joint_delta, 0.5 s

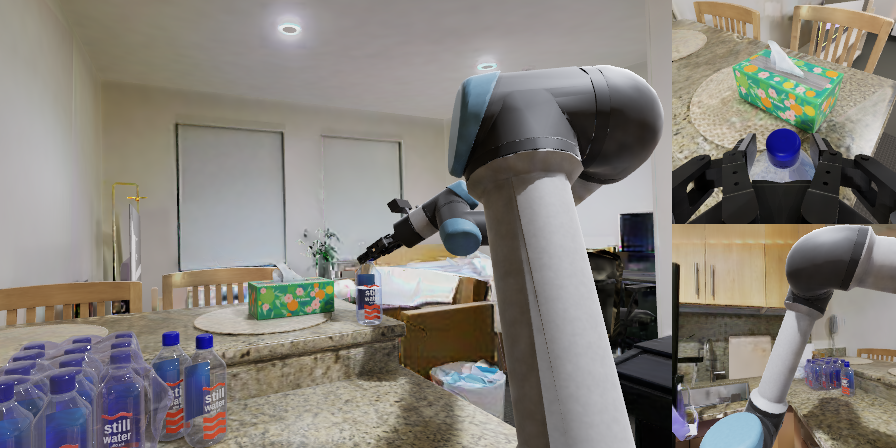R joints -232 -67 85 -142 -37 -50, 695 -346 286, 83 23 -51, 26 -97 0, 48. Camera 35 426 357, 71 -70 2, -70 -71 -2

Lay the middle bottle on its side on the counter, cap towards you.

R467432550573524434511
